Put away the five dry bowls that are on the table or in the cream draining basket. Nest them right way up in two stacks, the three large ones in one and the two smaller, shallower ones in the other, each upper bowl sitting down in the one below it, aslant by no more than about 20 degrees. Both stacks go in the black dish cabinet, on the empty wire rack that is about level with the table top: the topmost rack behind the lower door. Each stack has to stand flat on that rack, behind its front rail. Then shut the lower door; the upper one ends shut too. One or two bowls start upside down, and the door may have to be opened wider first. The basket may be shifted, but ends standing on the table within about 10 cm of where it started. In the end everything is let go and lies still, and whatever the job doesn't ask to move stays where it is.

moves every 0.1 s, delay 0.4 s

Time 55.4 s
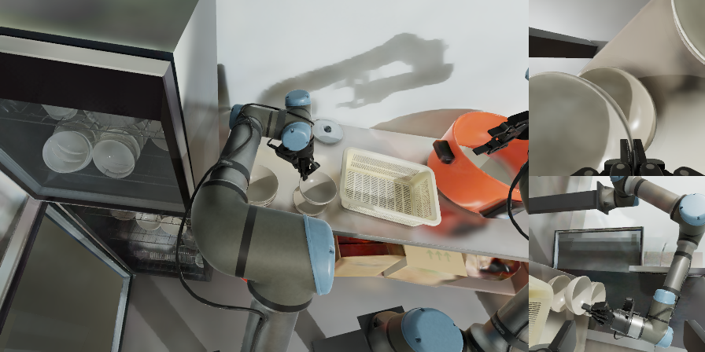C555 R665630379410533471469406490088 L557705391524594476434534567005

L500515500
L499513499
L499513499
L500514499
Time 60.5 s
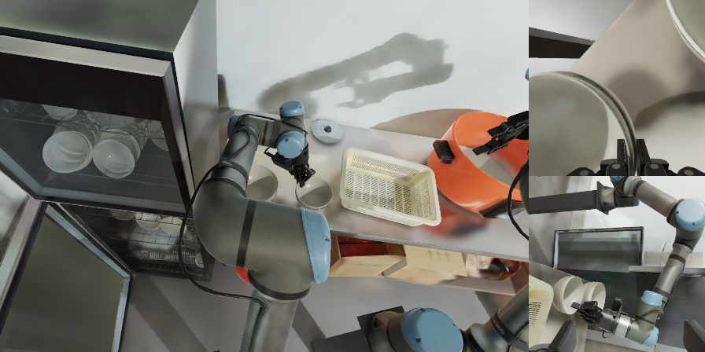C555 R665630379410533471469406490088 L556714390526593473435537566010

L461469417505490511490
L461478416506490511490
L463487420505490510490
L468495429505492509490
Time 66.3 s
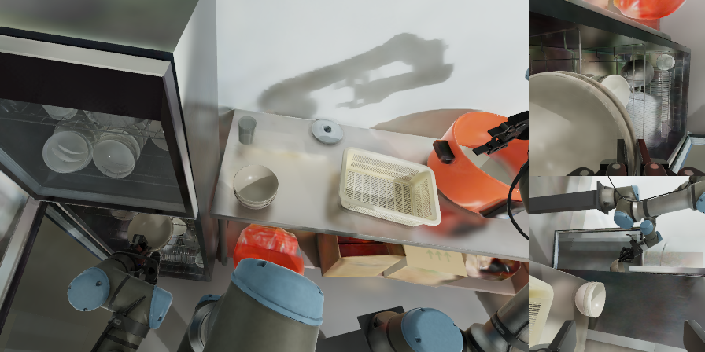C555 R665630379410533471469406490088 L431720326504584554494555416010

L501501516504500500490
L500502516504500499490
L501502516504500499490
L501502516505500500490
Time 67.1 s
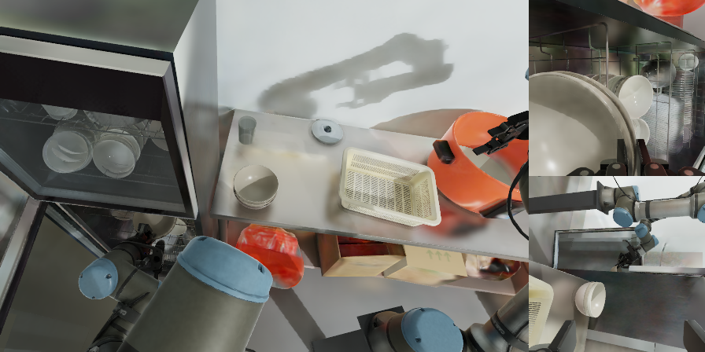C555 R665630379410533471469406490088 L431722337505578562494562422010

L501505516505500500490
L501505515505500500490
L501505515505500499490
L501505515504500499490
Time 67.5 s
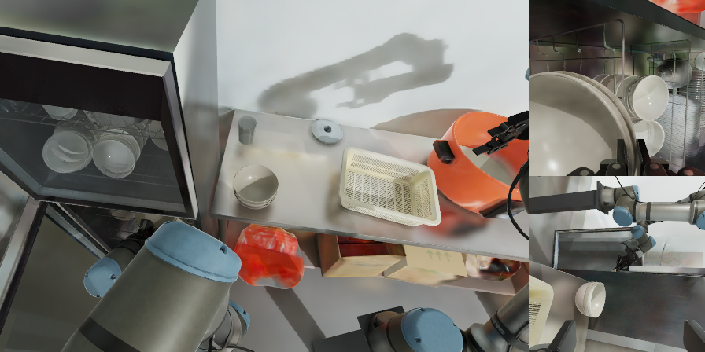C555 R665630379410533471469406490088 L432723343505574567494567426010

L501506515504500499490
L501506515
L501506515
L501506515
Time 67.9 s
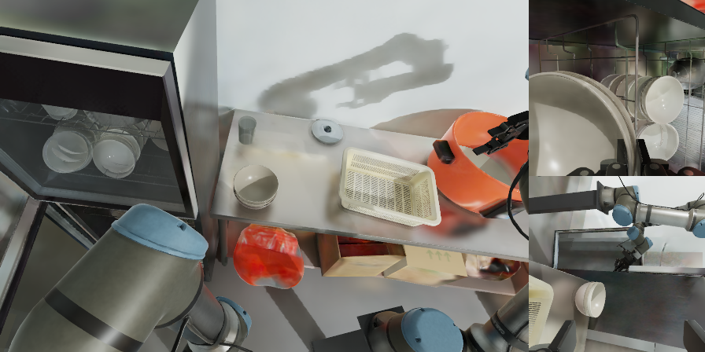C555 R665630379410533471469406490088 L432725348506570571495571430010

L501507514
L501505509
L500505508499500501490
L500505508
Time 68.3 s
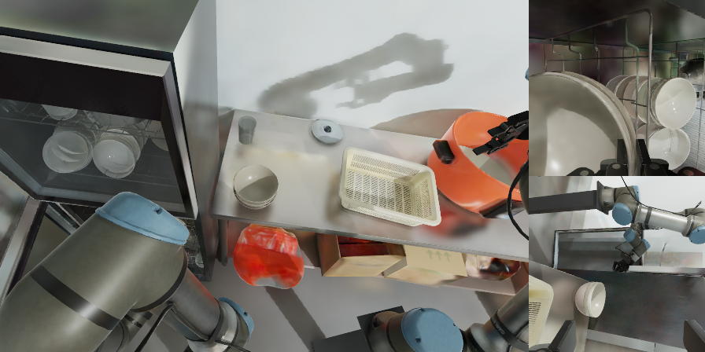C555 R665630379410533471469406490088 L433727353506568573495573432010

L500505509498500500490
L500505508
L500505507498500500490
L500505508498500501490
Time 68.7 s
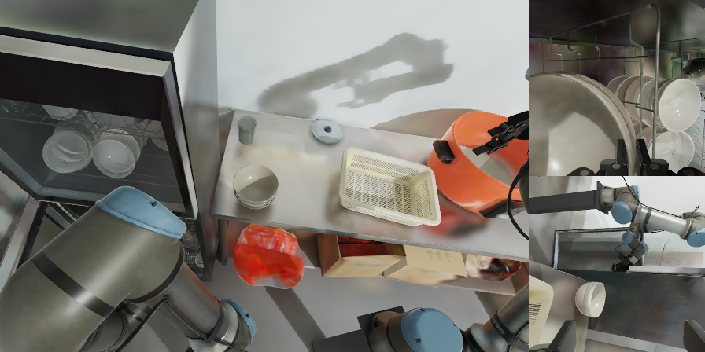C555 R665630379410533471469406490088 L433729357505569572495572431010

L500504506
L500503505
L500503504499500500490
L500501503
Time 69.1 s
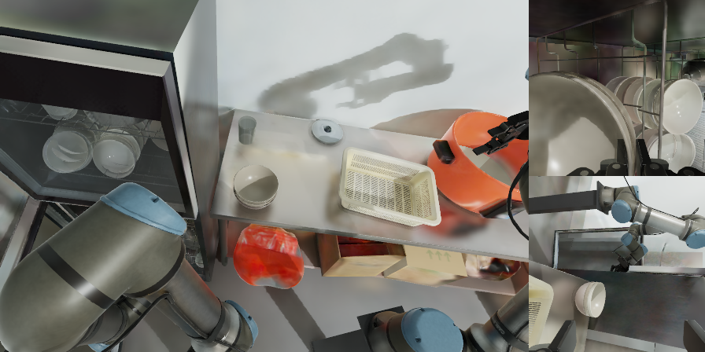C555 R665630379410533471469406490088 L433731359505571571495571430010

L500501502
L500498502503500500514
L500496503506500499509
L500494503509500499515
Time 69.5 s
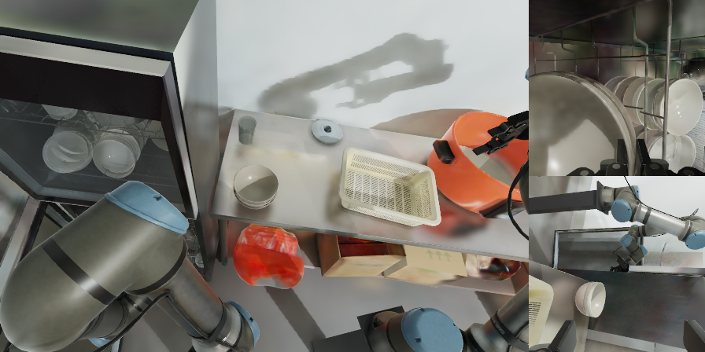C555 R665630379410533471469406490088 L433732361505572570494570429010

L500495503509500499506
L500495502509500499513
L500495502509500499507
L500495502509500499513
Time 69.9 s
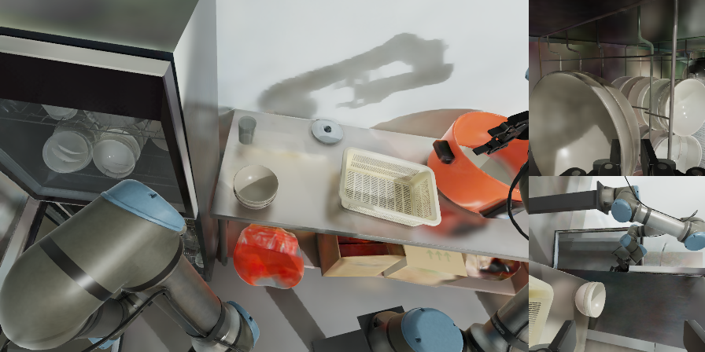C555 R665630379410533471469406490088 L433731362506567574495574433019

L501495503509500499506
L501495503509500499513
L500494502509500499507
L500497501505500499506
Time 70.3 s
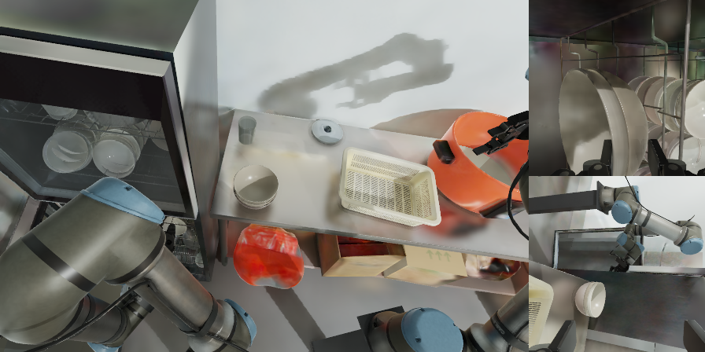C555 R665630379410533471469406490088 L433729363506558582495582443032

hold
hold
hold
hold
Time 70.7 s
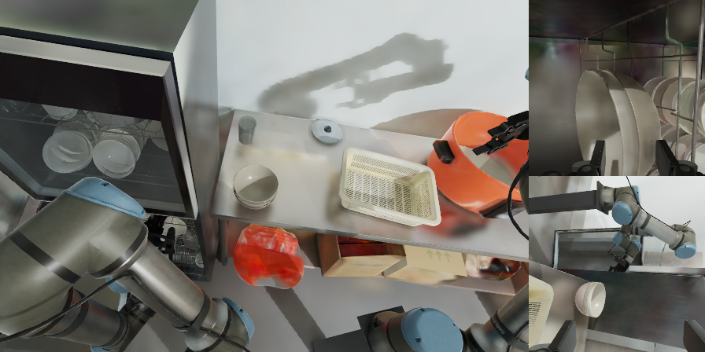C555 R665630379410533471469406490088 L434727363507549587496587452045

L498499492
L496496474
L496493459
L498492464
L499495482
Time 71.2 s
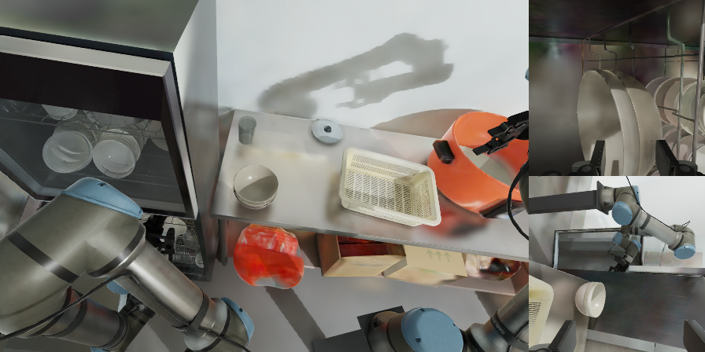C555 R665630379410533471469406490088 L433727363507549587496587451045

L500498495
hold
hold
hold
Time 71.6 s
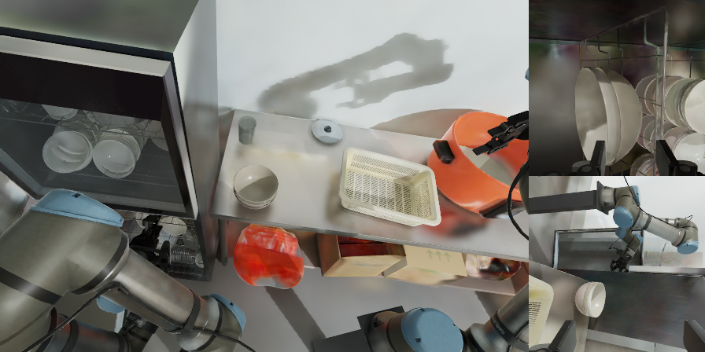C555 R665630379410533471469406490088 L432724351507549587496587451045

hold
L502502500499499499500
L506505501496499498500
L512511502492498496500
L518515501487498494500
L524519498483497493500
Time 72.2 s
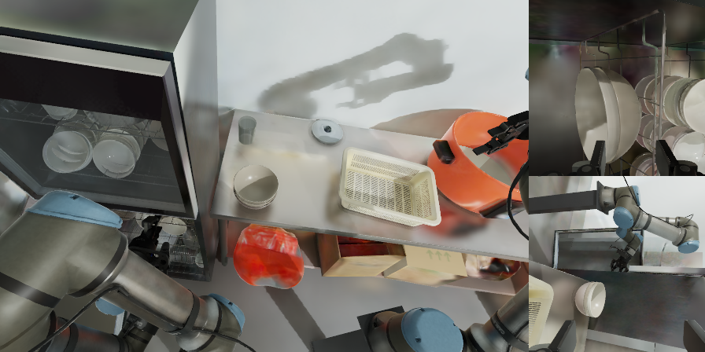C555 R665630379410533471469406490088 L432724351507549587496587451045

L529520494479497493500
L534521489476495494500
L536520483474494496500
L537516475473494499500
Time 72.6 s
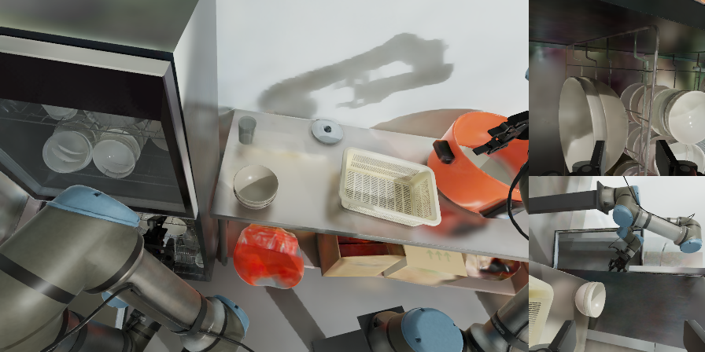C555 R665630379410533471469406490088 L439730351509561579504579439045

L536512467473494502500
L534505461474494505500
L529500457475493508500
L524494455478494511500
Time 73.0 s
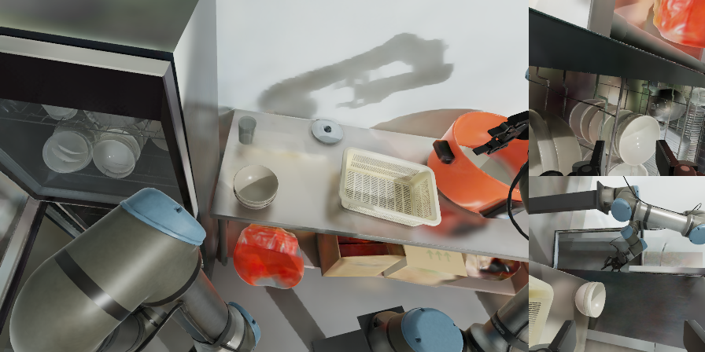C555 R665630379410533471469406490088 L452737345508582556513555418045

L518489455481495513500
L513485458484496514500
L508484462487497513500
L504484470490498512500
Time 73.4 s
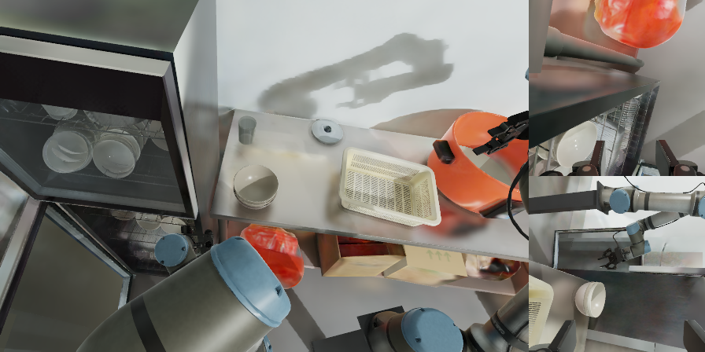C555 R665630379410533471469406490088 L463738330497596527517527405045

L502487477493499510500
L501491486496499506500
L500496495
hold
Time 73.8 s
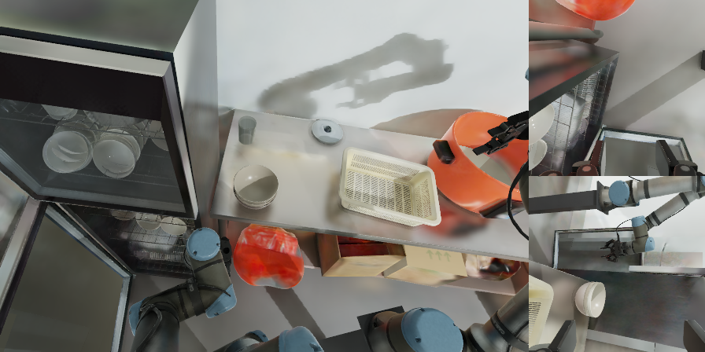C555 R665630379410533471469406490088 L467733315481598509518512402045

hold
hold
hold
L506494514502502499500
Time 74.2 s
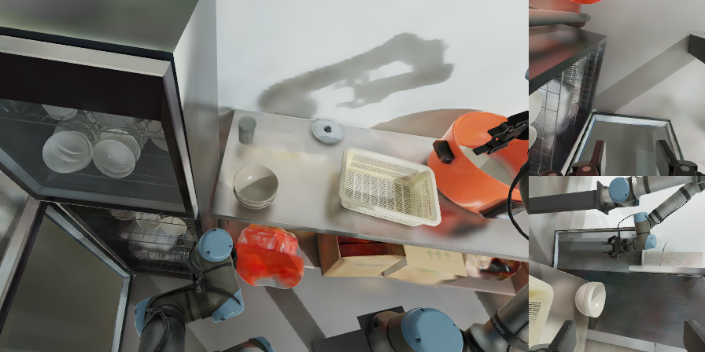C555 R665630379410533471469406490088 L468731312476597505518510402045

L523480547507507496500
L552462587512514492500
L582447611516519488500
L562463574510514491500
L571461563509514490500
L575460555508513490500
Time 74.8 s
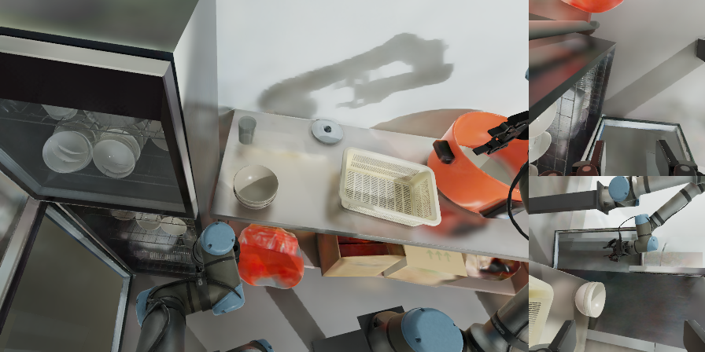C555 R665630379410533471469406490088 L475724327481597514511517402045

L579458555509513490500
L538482522504506496500
L509496504
hold
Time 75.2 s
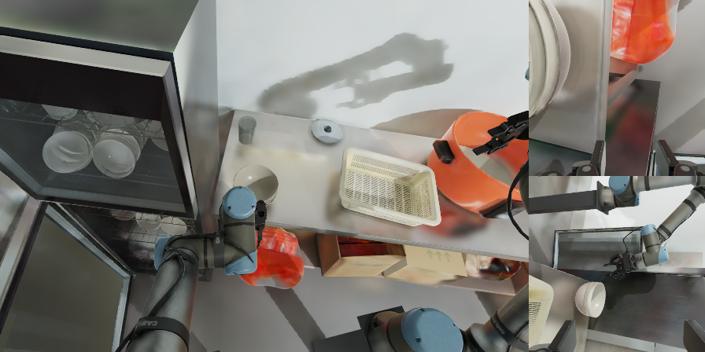C555 R665630379410533471469406490088 L503707357498595531495531405045

hold
hold
L499506502
L498511505
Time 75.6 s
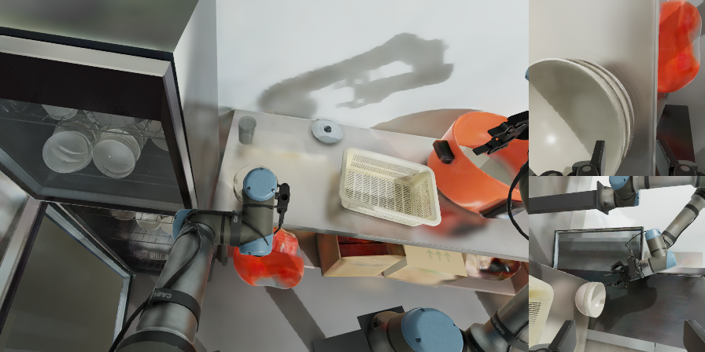C555 R665630379410533471469406490088 L512703362503594534491534407045

L498515507
L499515507
L500516506
L500516505
L500516504
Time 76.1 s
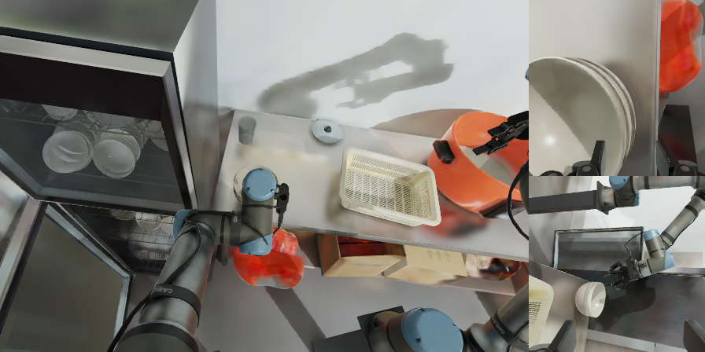C555 R665630379410533471469406490088 L512705364503594534491535407045

L500516505
L501516505
L501516505
L501510503
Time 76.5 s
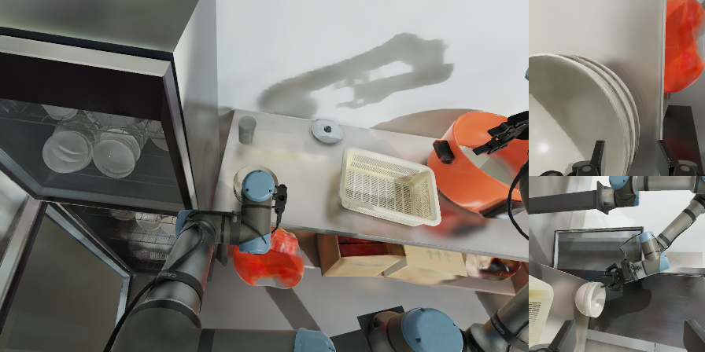C555 R665630379410533471469406490088 L512711366503594534491535407045

L501510502
L501510502
L501511503
L500508502
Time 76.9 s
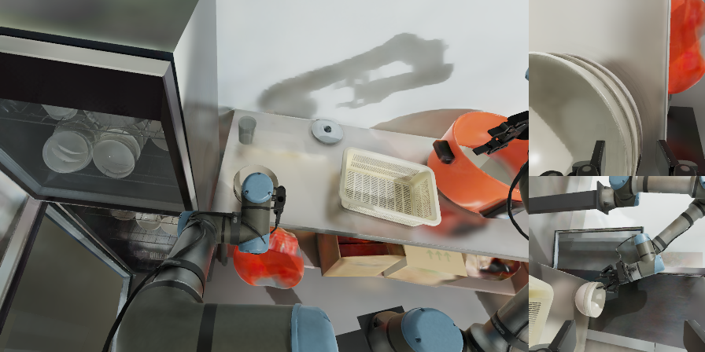C555 R665630379410533471469406490088 L512716368503594534491534407045

L500506501
L500504501500500500460
L500503500500500500460
L500502500499500500460
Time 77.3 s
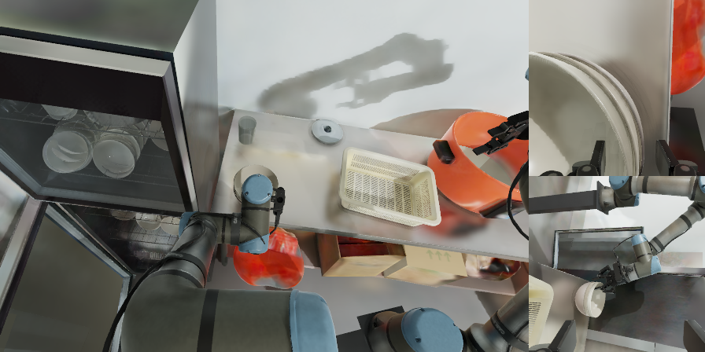C555 R665630379410533471469406490088 L512719369503594534491534407045

L500501500499500500473
L500501500499500500480
L500501499500500500480
L500501499500500500480
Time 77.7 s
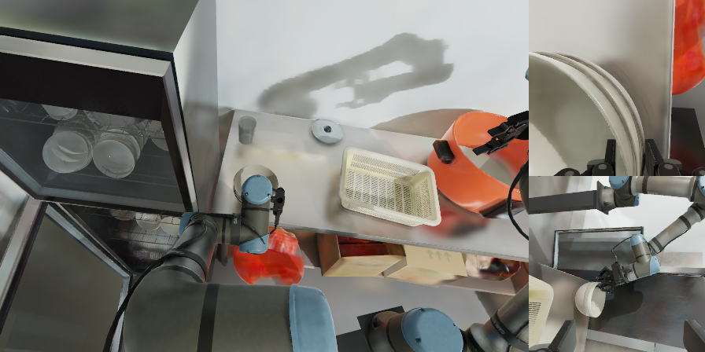C555 R665630379410533471469406490088 L512720369503594534491535407020

hold
L500495500
L500489500
L500489500
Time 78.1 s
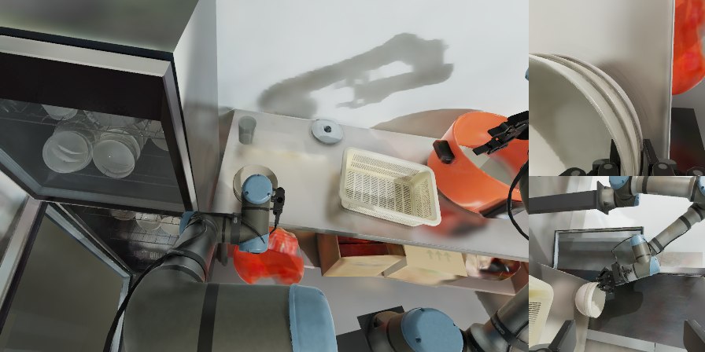C555 R665630379410533471469406490088 L512720369503594534491534407020

L500486502
L500484502
L500486503
L500486502
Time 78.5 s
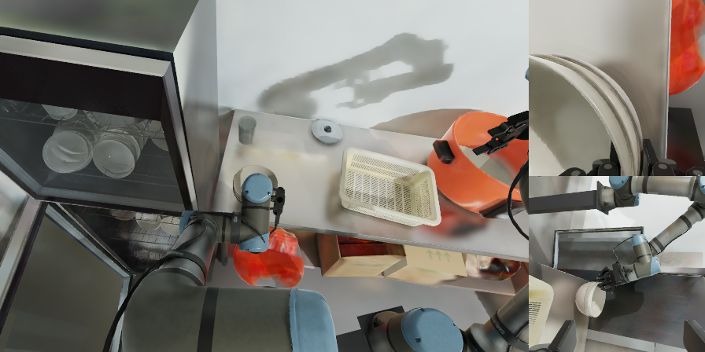C555 R665630379410533471469406490088 L512718369503594533491533406020

L500485502
L500486502
L500492503
L500497502
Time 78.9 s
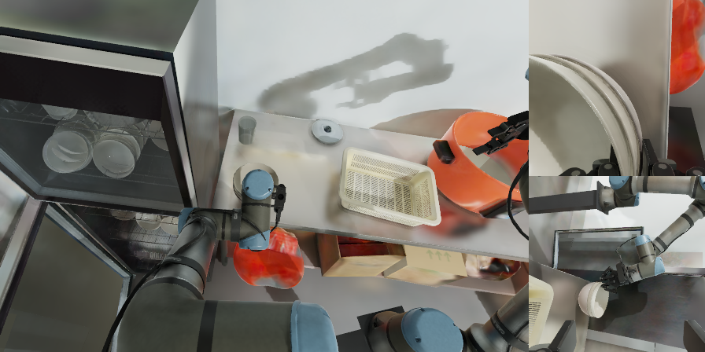C555 R665630379410533471469406490088 L512715369503594533491533406020

L500497502
L500497501
L500498501
hold
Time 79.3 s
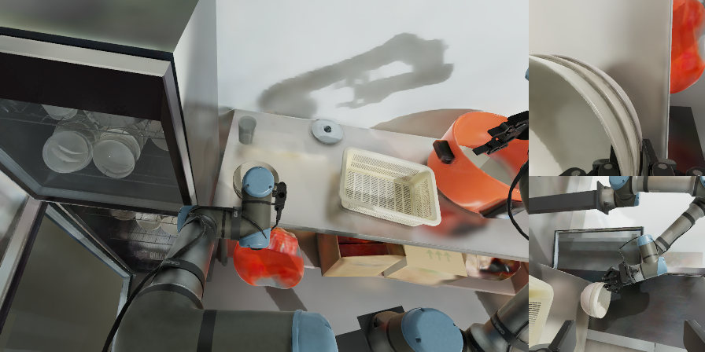C555 R665630379410533471469406490088 L512712369503594533491533406020

hold
hold
hold
L496499493499501501490
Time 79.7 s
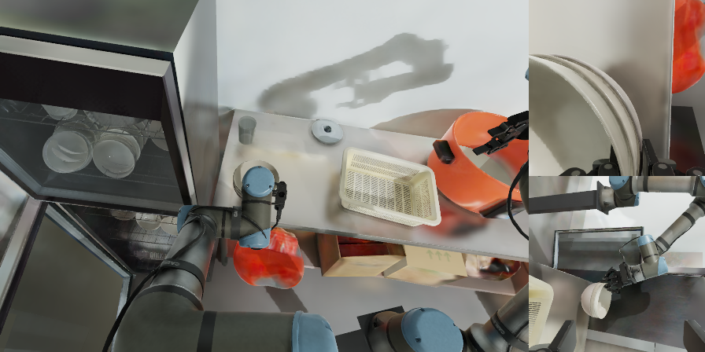C555 R665630379410533471469406490088 L512711369503594534491534406020

L486498472496503504490
L472497443491506509490
L461497417487509513490
L457499401484511514490
L460504394482511513490
L466508400482511511490
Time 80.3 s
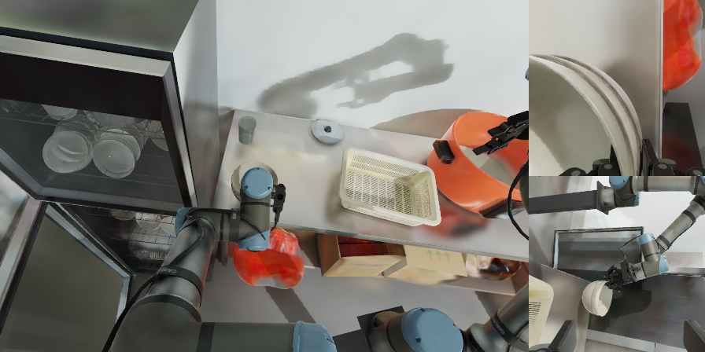C555 R665630379410533471469406490088 L508710360500596529486529405020

L475510418485510509490
L484508446490507505490
L493504475496503502490
L498502493
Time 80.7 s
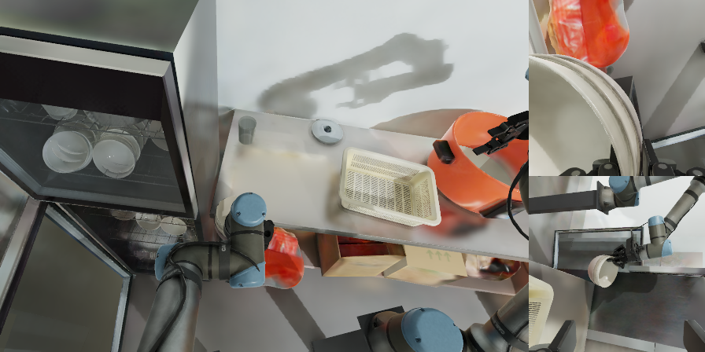C555 R665630379410533471469406490088 L493711323486599509470504405020

hold
hold
hold
hold
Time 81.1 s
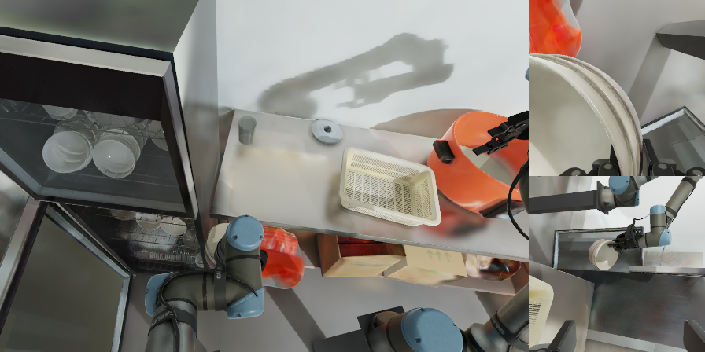C555 R665630379410533471469406490088 L489712310482598502464496407020

hold
L497501499499500500490
L489501497496499498490
L478501494493498495490
L469501492492497492490
L464500489492497490490
L462499486492496487490
L462497484493496485490
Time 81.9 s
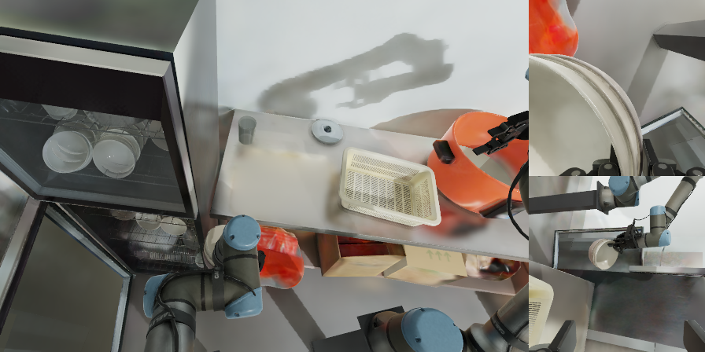C555 R665630379410533471469406490088 L486713309485599497465492407020

L465496484496496485490
L470495485498496486490
L476495487500496487490
L481495490501496489490
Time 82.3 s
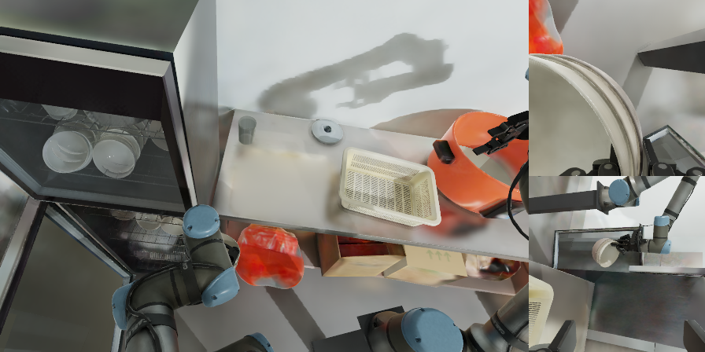C555 R665630379410533471469406490088 L473713303501599486468488406020

L488496493501497493490
L495497498
hold
hold
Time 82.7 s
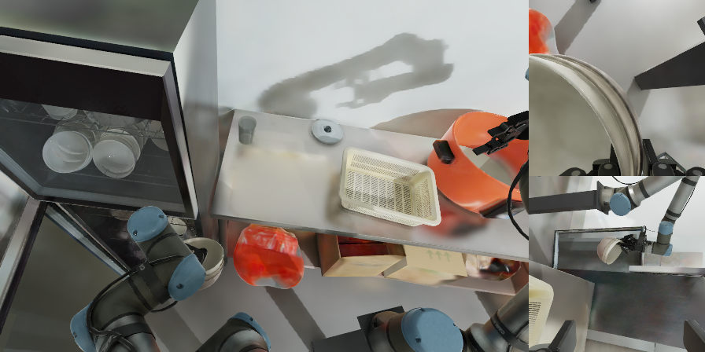C555 R665630379410533471469406490088 L463712298519597486471492405020

hold
hold
hold
hold
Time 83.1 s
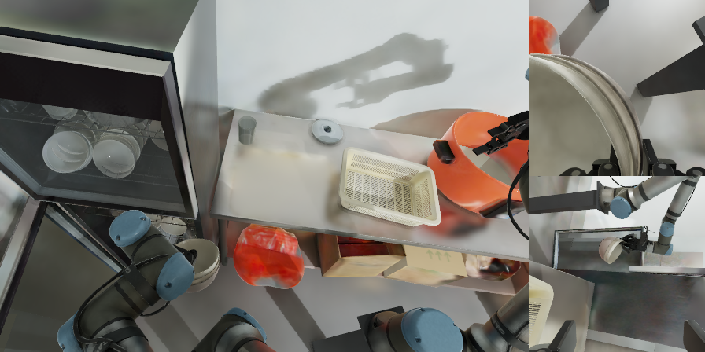C555 R665630379410533471469406490088 L462711297521597486472493404020

L492501506502499500490
L470502521508496500490
L438503538516492500490
L405504547522488501490
L380505542525487504490
L367505528525487508490
L369505510523489510490
L391504496518491510490
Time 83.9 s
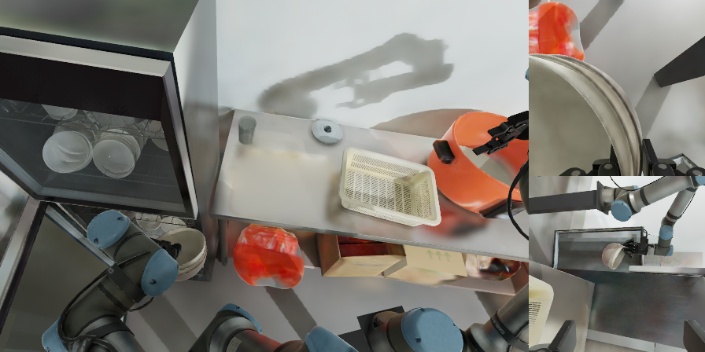C555 R665630379410533471469406490088 L443712309521598505480509402020

L428503491511494507490
L468501495504497504490
L492500499
hold
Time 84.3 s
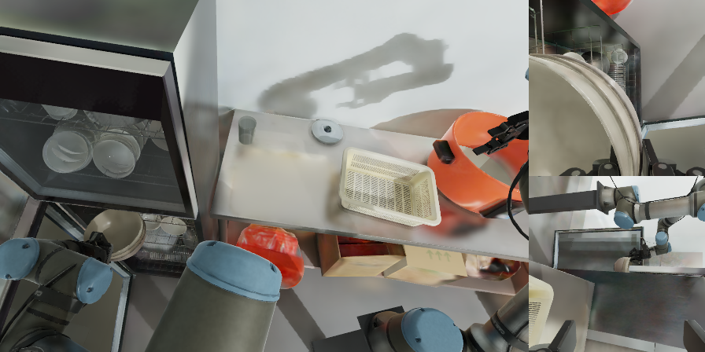C555 R665630379410533471469406490088 L396714314507593535492536407020

hold
hold
L501500506
L501500512
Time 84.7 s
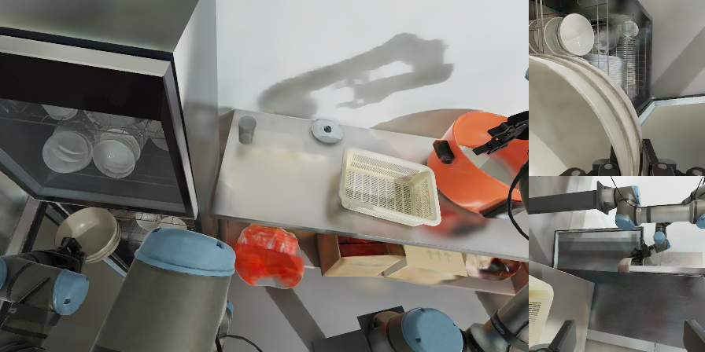C555 R665630379410533471469406490088 L388714313503592539493539408020

L502500516
L501500516
L502500516
L501500516
L502500516
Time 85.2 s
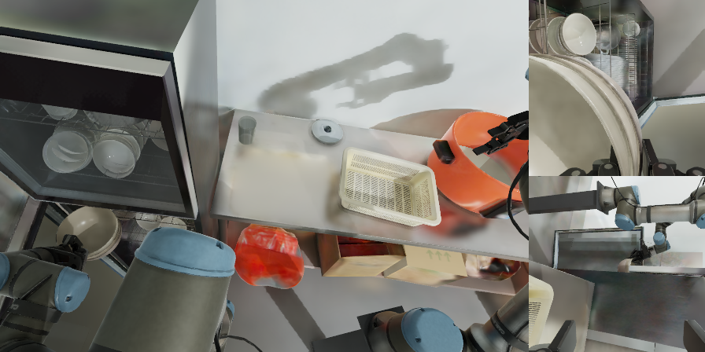C555 R665630379410533471469406490088 L388714316503592539493539408020

L501500516
L502501517
L501501516
L502502516501500500490
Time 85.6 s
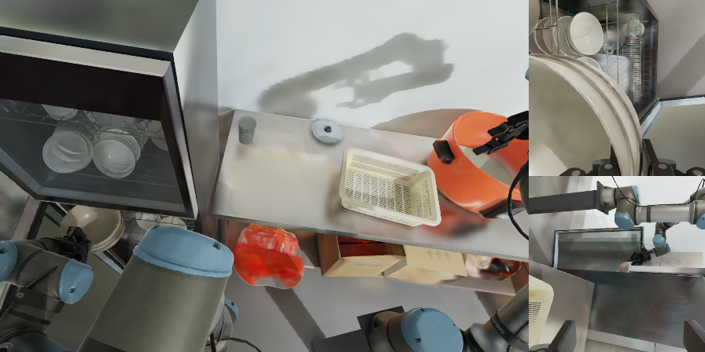C555 R665630379410533471469406490088 L389714322503592539493539408020

L501502516502500500490
L502504516504500499490
L501505516505500499490
L502506516506500499490
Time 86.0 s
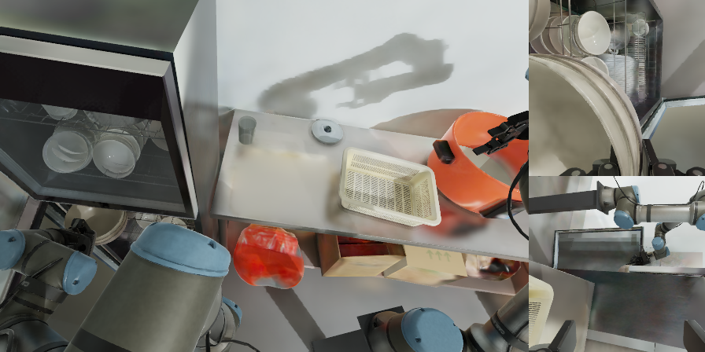C555 R665630379410533471469406490088 L389714328503592539493539408020

L503507516506500499490
L503507515507500499490
L502507515507500499490
L503507515507500499490
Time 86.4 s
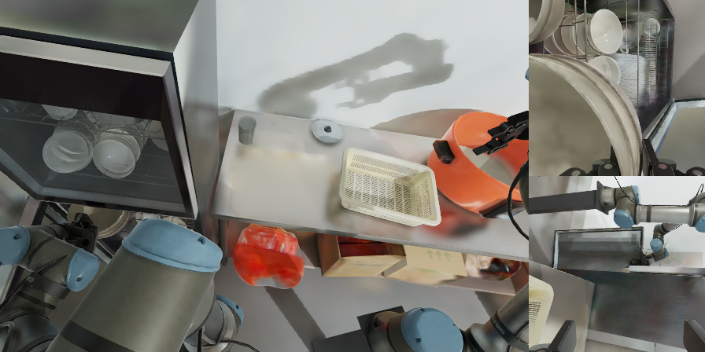C555 R665630379410533471469406490088 L389716334503590544493544411020

L503507515507500499490
L503507515507500499490
L503506515506500499490
L503506515505500499490
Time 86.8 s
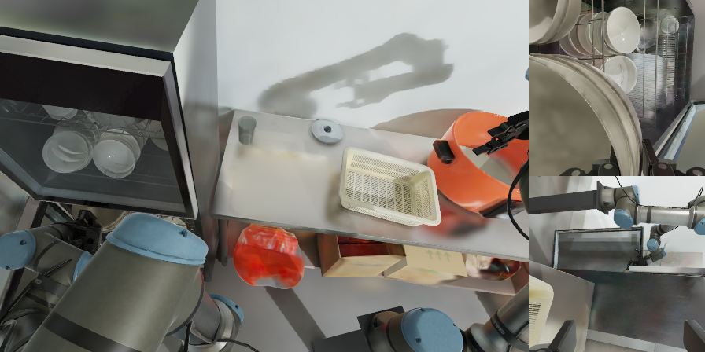C555 R665630379410533471469406490088 L390718340504585552494552415020

L503507516505500499490
L503508515506500499490
L503508515507500499490
L503509514507500499490
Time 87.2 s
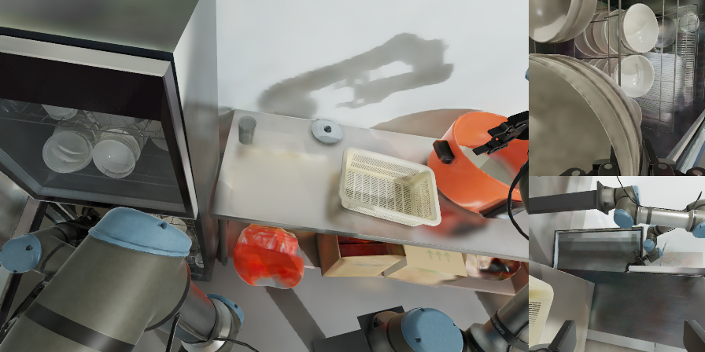C555 R665630379410533471469406490088 L390720345505581559494559419020

L503510514507500499490
L503511513507500499490
L503510513507500499490
L503510513505500500490
